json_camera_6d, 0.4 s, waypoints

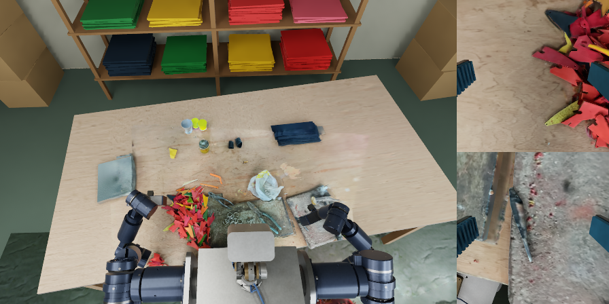R 391 326 1299, -15 35 93, 92 -31 26, 92. L -368 259 1315, 1 27 96, 100 -2 0, 92. Camera 1363, -2 -54 -84
{"right": {"position": [0.391, 0.326, 1.299], "rotation": [-0.374, -0.886, 0.274, 0.916, -0.305, 0.262], "gripper": 0.092}, "left": {"position": [-0.368, 0.259, 1.315], "rotation": [-0.020, -0.963, 0.268, 1.000, -0.023, -0.005], "gripper": 0.092}}

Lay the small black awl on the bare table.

{"right": {"position": [0.364, 0.346, 1.339], "rotation": [-0.582, -0.790, 0.191, 0.800, -0.514, 0.310], "gripper": 0.092}, "left": {"position": [-0.368, 0.259, 1.315], "rotation": [-0.020, -0.963, 0.268, 1.000, -0.023, -0.005], "gripper": 0.092}}
